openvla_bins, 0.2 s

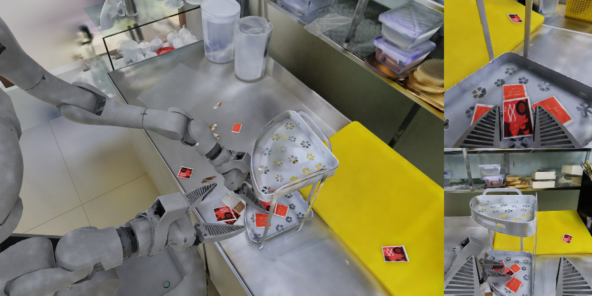R 11 141 743, 78 -14 61, 53 68 -51, 119. L 145 178 1040, 68 67 28, -45 69 -57, 52. Camera 983, 0 -63 -78

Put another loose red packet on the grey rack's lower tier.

128 128 128 128 128 128 252 127 123 122 128 128 128 113
